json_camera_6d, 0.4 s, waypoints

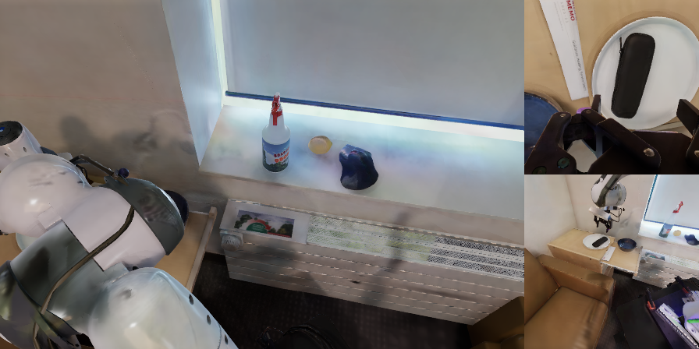R -546 96 969, -19 50 85, -93 -38 2, 85. Camera 988, 0 -61 -79
{"arm": {"position": [-0.546, 0.096, 0.969], "rotation": [-0.326, 0.781, -0.533, -0.926, -0.377, 0.015], "gripper": 0.085}}

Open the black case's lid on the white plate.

{"arm": {"position": [-0.596, 0.092, 1.036], "rotation": [-0.415, 0.746, -0.521, -0.893, -0.444, 0.075], "gripper": 0.085}}
